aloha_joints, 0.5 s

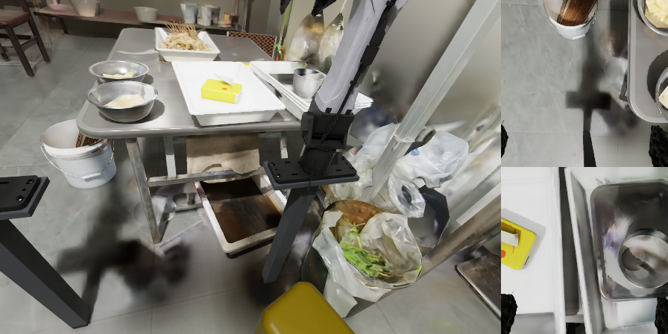R joints -11 85 95 -70 -5 -11, 345 -356 281, 49 1 -87, 3 -100 1, 94. L joints 13 77 98 -85 6 10, 271 358 312, 45 0 -90, 2 -100 1, 94. Camera -334 -31 342, 71 -28 -64, -26 -96 13
[0.224, 1.344, 1.707, -1.477, 0.100, 0.169, 1.00, -0.185, 1.489, 1.657, -1.230, -0.094, -0.195, 1.00]

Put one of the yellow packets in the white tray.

[0.224, 1.344, 1.707, -1.477, 0.100, 0.169, 1.00, -0.144, 1.686, 1.678, -0.930, -0.102, -0.252, 1.00]
